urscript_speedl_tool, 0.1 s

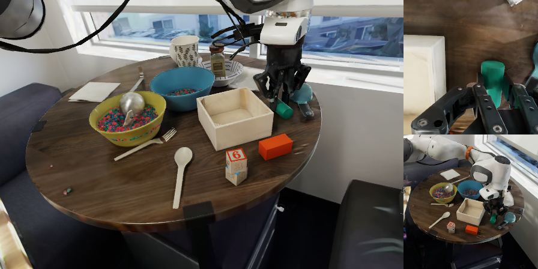R 158 338 538, 0 100 0, 95 0 31, 28. Camera 362, -6 61 79, 100 10 0

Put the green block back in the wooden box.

speedl(in_tool([-0.001, -0.001, -0.086, 0.02, 0.02, 0.00]), a=5)
rq_move(254)
